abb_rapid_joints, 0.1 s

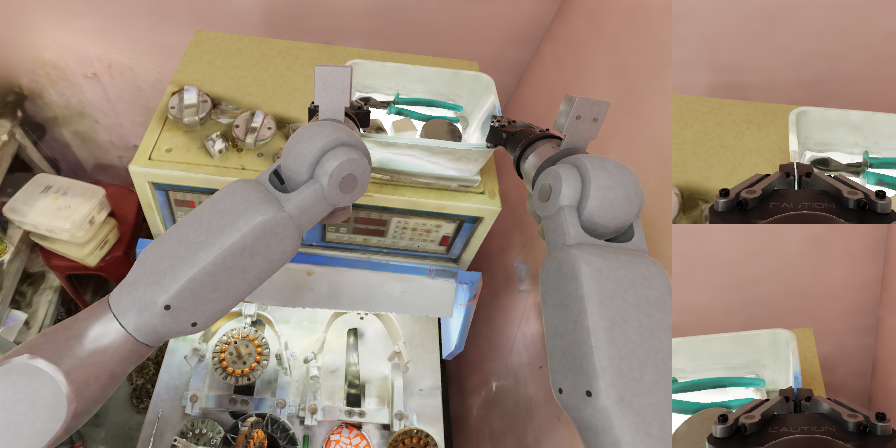R joints -110 -73 69 37 144 -35 -1, 874 -206 518, 88 17 -44, 14 -99 -8, 3. L joints 118 85 -108 -43 -142 28 -55, 839 52 519, 89 9 -44, 14 -99 10, 3. Camera 298 -23 979, 54 6 -84, 22 -97 7
T_ROB_R: MoveAbsJ [-110.0,-72.9,69.4,37.2,144.4,-35.0,-0.7], vmax, fine, tool0;
T_ROB_R: g_MoveTo 3.0;
T_ROB_L: MoveAbsJ [118.4,85.2,-108.5,-42.8,-142.1,27.7,-55.4], vmax, fine, tool0;
T_ROB_L: g_MoveTo 3.0;

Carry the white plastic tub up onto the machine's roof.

T_ROB_R: MoveAbsJ [-110.3,-72.8,69.3,37.5,144.6,-34.6,-0.3], vmax, fine, tool0;
T_ROB_R: g_MoveTo 0.0;
T_ROB_L: MoveAbsJ [118.6,85.2,-108.3,-43.1,-141.7,27.2,-55.3], vmax, fine, tool0;
T_ROB_L: g_MoveTo 0.0;
